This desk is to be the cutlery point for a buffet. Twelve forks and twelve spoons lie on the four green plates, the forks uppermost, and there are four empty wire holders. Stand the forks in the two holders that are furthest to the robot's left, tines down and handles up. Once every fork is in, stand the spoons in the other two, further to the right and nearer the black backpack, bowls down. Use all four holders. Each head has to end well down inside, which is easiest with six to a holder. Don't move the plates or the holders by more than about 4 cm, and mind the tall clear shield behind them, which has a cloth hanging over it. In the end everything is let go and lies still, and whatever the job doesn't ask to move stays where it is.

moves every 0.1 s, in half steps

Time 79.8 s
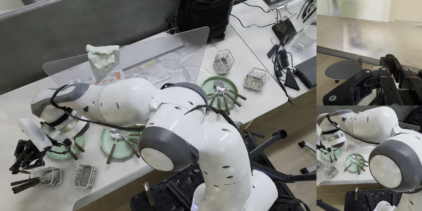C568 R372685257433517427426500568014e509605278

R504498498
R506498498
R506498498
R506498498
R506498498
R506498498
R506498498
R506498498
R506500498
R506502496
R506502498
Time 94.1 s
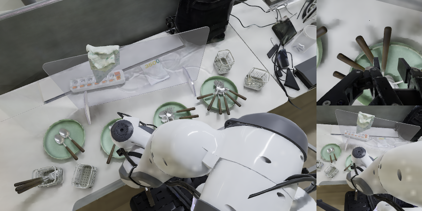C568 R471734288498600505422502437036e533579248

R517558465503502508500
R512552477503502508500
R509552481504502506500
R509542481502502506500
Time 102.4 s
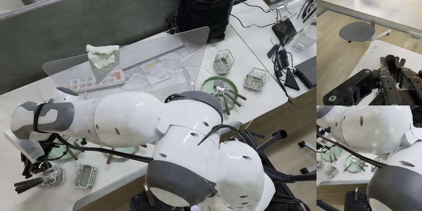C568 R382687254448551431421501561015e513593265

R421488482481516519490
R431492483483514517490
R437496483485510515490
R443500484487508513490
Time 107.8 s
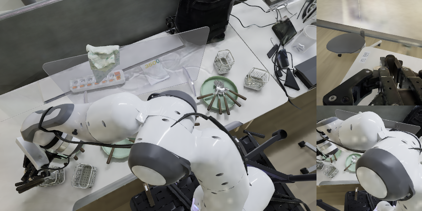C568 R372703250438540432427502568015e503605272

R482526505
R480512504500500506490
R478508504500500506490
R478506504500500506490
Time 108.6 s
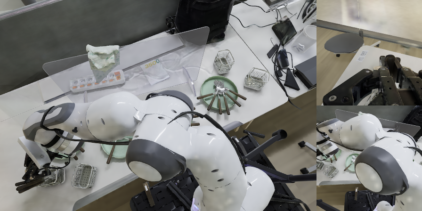C568 R371707251437539432427501568015e502608274

R492502495
R496498496
R500494498
R502494498
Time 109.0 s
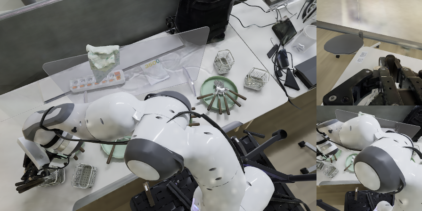C568 R370707250437538432427501568015e501610274

R504496500
R506498500
R506498500
R506498500
R506498500
R506498500
R506498500
R506498500
R506498500
R506498500
R506500500
R506500498
R506500500
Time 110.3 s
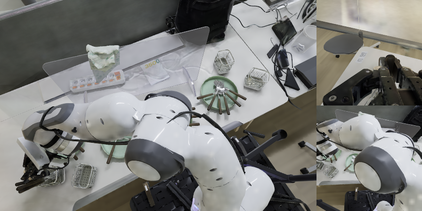C568 R370707251437538432427500568015e501609274

R504500500
hold
hold
hold
hold
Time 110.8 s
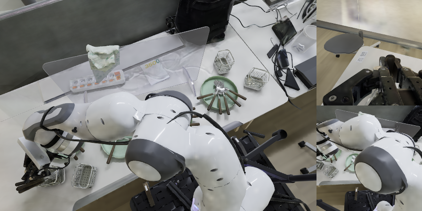C568 R370707251437538432427500568015e501609274

R498500498500500500516
R498500500500500500516
R498500500500500500516
R498500498500500500507
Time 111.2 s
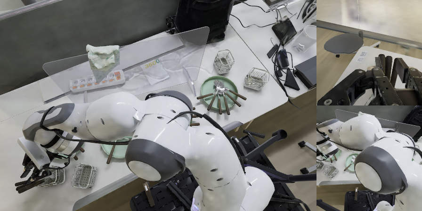C568 R370707251437538432427501568031e501609274

hold
hold
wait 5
R506490506
R511480513
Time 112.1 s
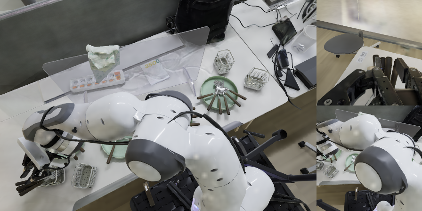C568 R370706251437538432427500568030e502608274

R524460524
R538444533502498498500
R559446539505496492500
R579452540507492488500
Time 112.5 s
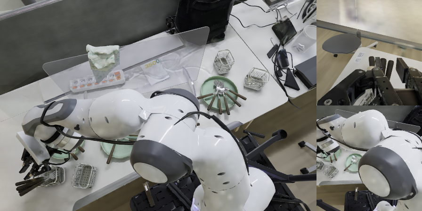C568 R373700256436540434427499569030e505604273

R595478539511490483500
R605500538515488481500
R608516534518488479508
R608524532518486479508
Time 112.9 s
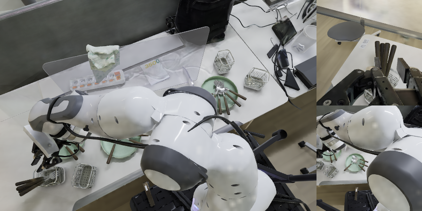C568 R385699262442549435425498566036e512597270

R606526530518486479510
R606524532516488479500
R606522532516488479508
R606520534518488479500
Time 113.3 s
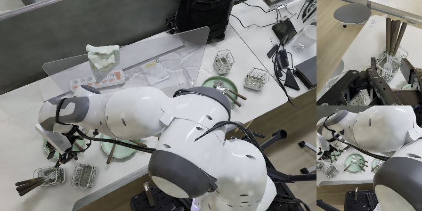C568 R398704268449560438422498563045e516592267

R606518534518488479507
R606514532518488479505
R606512532517488481508
R606512532517488481500
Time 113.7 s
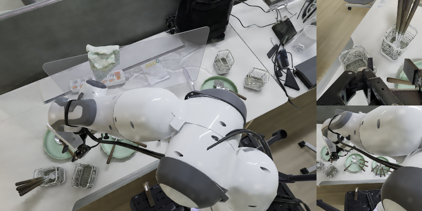C568 R411707274457570443419498559054e520588263

R606512532517490481507
R606510532517490481500
R606510532517490481507
R604510532517490481500
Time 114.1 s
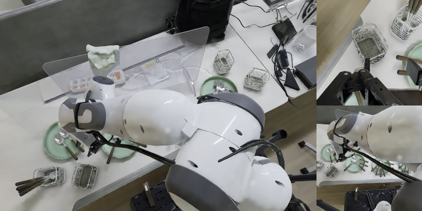C568 R424709280464578449417498556062e525585259

R604510534517490483507
R604512534517490483500
R604512536517490483508
R602512536519490483500
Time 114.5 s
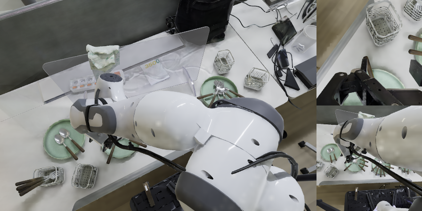C568 R436711285470584454415499553069e529582256

R599512538519490485508
R599512538521490486500
R599514538521490488508
R599514538521490488500
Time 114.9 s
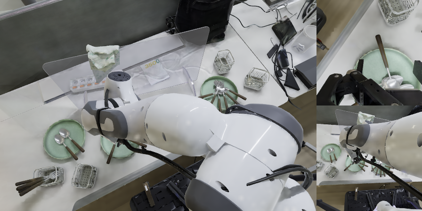C568 R450713291478590462414500551080e533580252

R601514538521490488507
R601512540521488488500
R599512540521486490507
R599512540521486490500
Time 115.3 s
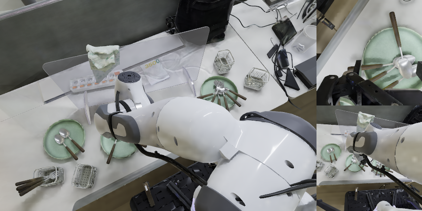C568 R463715297484594470413500549087e537578249

R599512538519486489500
R599512538519486489500
R599510540519486489500
R599510540521486492500
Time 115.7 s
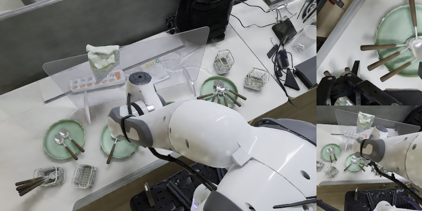C568 R477717302489597478411500546089e540577245

R597510539521486492500
R597510537521486492500
R597510537519484489500
R595510537519484489500
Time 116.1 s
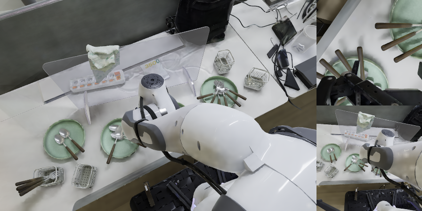C568 R488719307493599486410500544089e543576243

R572506528513486493500
R564504525513488493500
R558504524512488495500
R556504524513488493500
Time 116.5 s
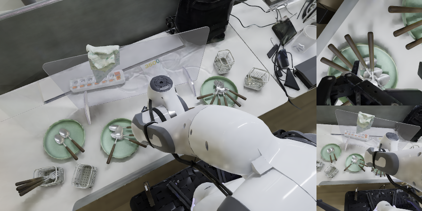C568 R499720311496600493409499541089e545576241

R549504520508488495500
R543502517506488494500
R537502517506490494500
R533502517506490494500
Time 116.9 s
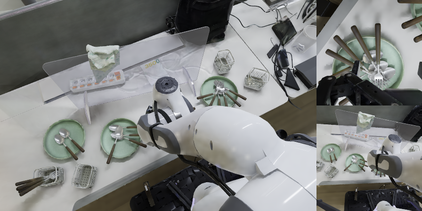C568 R504721313498600496408499540089e546576240

R531502514506490496500
R527502512504490496500
R527500512504490496500
R529500514504490496500
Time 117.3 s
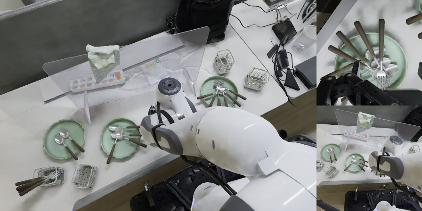C568 R506721314498600498408499539089e546576240

R525500514504490496500
R521500512504490496500
R515500509502492496500
R514500507502492496500
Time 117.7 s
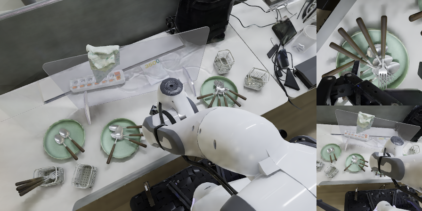C568 R508721315499600499408499539089e547576240

R512498507502492496500
R512498507500492496500
R510500505500494498500
R506500504
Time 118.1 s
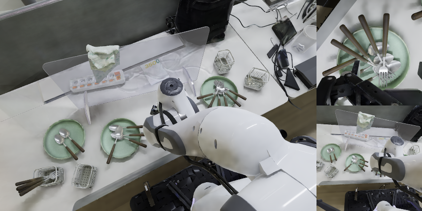C568 R509721316500600500407500537089e547576240

hold
hold
hold
hold
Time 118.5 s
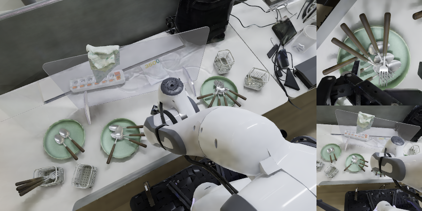C568 R509721316500600500407500536089e547576240

hold
R493516489502500498460
R486530477504500498460
R476548466506500496460
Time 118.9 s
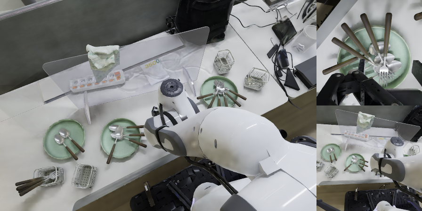C568 R509722315501600501406500534070e546576240

R469562456508502497461
R463570453508504497472
R461574453508504499482
R463576457506504500492
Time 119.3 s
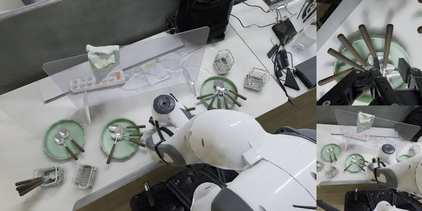C568 R506730309504600506405501532036e543577245

R465578459506506500500
R471578466504506502500
R472576470502508502500
R476566478500508504500
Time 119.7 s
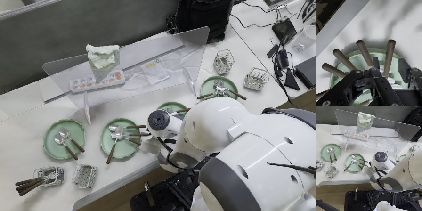C568 R504739304505599511405502531036e540579254

R475558490498508504500
R472552496498508504500
R474546498498508504500
R476542496498506504500
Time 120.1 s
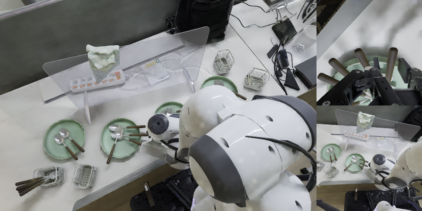C568 R504744303505599511405501532036e538582261

R478536496498506504500
R478534496498506504500
R480534498498506504500
R480534498498506504500
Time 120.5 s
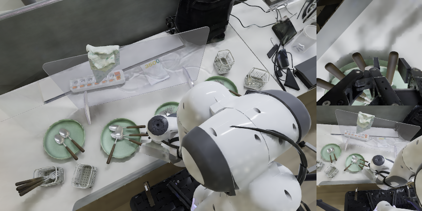C568 R503747303505599511405501532036e535584266

R482528499498506502500
R482524497498506502500
R482518497498506502500
R482514497498506504500
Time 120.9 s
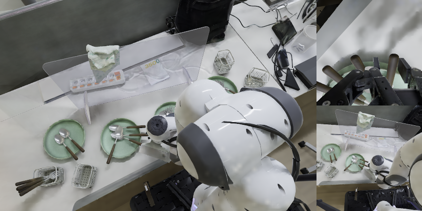C568 R503749303505599510406501533036e534585267

R484514497498504504500
R484512497498504504500
R486512497
R490510497
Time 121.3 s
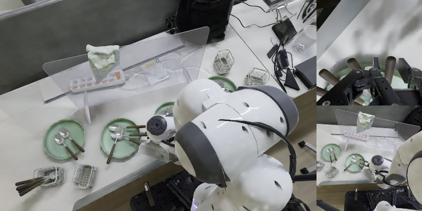C568 R501750303504599510406500534036e533586269

R494506500
hold
hold
hold
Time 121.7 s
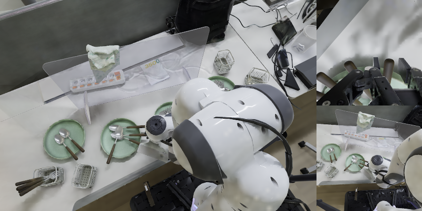C568 R500751303504600509406500535036e532587270

R502496500
R502496500
R502496500
hold
R502496500
hold
hold
R502496500
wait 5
R502498498
R502500496
R504500496
R504500496
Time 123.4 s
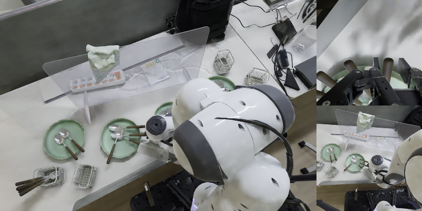C568 R500751303503600509406500534036e532587269

hold
hold
hold
hold
R500500502500500500464
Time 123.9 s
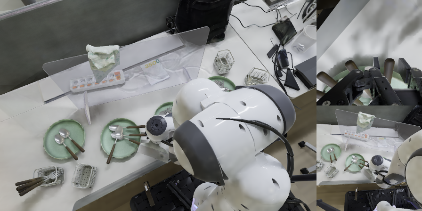C568 R501751302503600509406500534034e532587269

R500500500500500500464
R500500500500500500467
R500500500500500500478
R500500500500500500486
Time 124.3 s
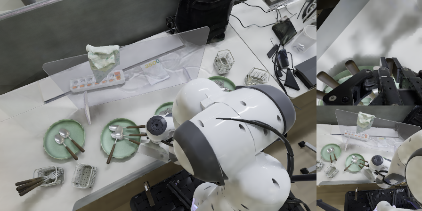C568 R501751302503600509406500534015e532586269

R500500500500500500486
R500500500500500500486
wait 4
R500492500
R500484500
R498470500
R496456498
R492438493498502498490
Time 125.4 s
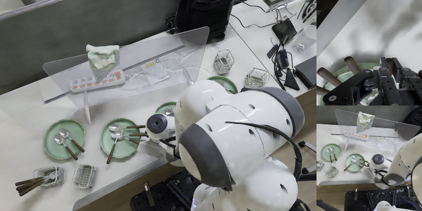C568 R500747303502600509406499535015e535584266

R489426487
R474420476494504500490
R462420467492504501490
R447428458488506503490
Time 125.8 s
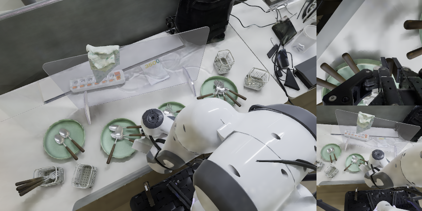C568 R496738301502600506407499538015e538579253

R435434453484506505490
R424442450481506507490
R413450451479506508490
R405456455477508508490
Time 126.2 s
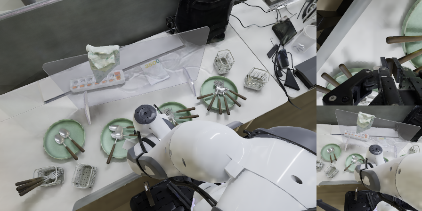C568 R487729295499600498409499542015e540577242

R399460454475508510490
R395462454473508510490
R393462452473508512490
R393462452471508514490
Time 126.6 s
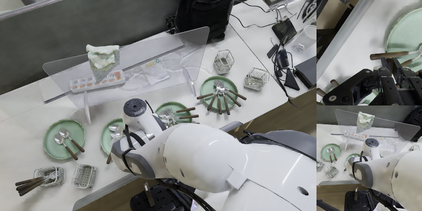C568 R476723290494599489411500546015e540577240

R391462450471508514490
R391462450471508514490
R389464450469508514490
R387466449469508516490
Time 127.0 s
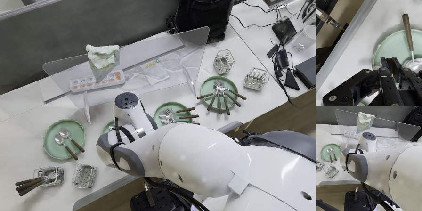C568 R464717285487597479414499550015e539577240

R385468451467506516490
R383470451467506518490
R383470451467506518490
R381470451467506518490
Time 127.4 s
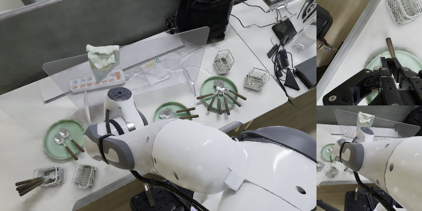C568 R451711280478592468416498554015e537577242

R383470451467506516490
R381470451467506516490
R381468451467506518490
R381468451467508518490
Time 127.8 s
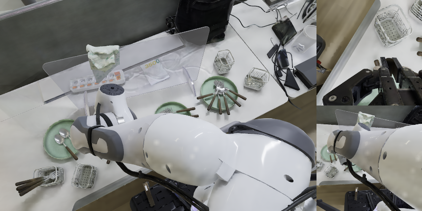C568 R439706275470586459418499557015e535578245

R381468451469506518490
R381468451469506518490
R381468451469506518490
R379468453466506520490
